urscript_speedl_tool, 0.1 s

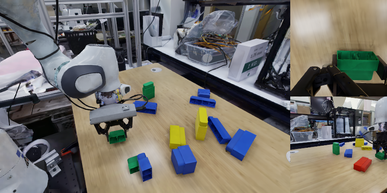R -130 440 381, 1 99 -11, -97 -2 -24, 63. Camera 474, -2 55 83, 100 4 0

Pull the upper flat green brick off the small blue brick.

speedl(in_tool([0.000, 0.000, 0.000, 0.00, 0.00, 0.00]), a=5)
rq_move(186)
